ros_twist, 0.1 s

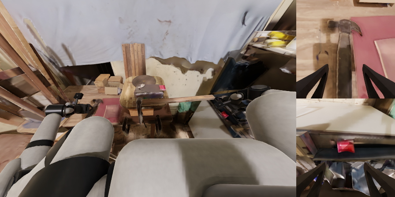R 430 -529 103, 3 -31 -95, 100 10 0, 72. L 474 534 73, 67 -2 -74, -3 -100 0, 64. Base. Camera 62 60 585, 71 0 -71, -1 -100 0

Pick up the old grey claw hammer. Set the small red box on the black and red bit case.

right_twist: {linear: {x: 0.000, y: 0.026, z: -0.029}, angular: {x: 0.11, y: 0.05, z: 0.11}}
right_gripper: {position: 0.073}
left_twist: {linear: {x: 0.000, y: 0.000, z: 0.000}, angular: {x: 0.00, y: 0.00, z: 0.00}}
left_gripper: {position: 0.065}
cmd_vel: {linear: {x: 0.000, y: 0.000}, angular: {z: 0.00}}
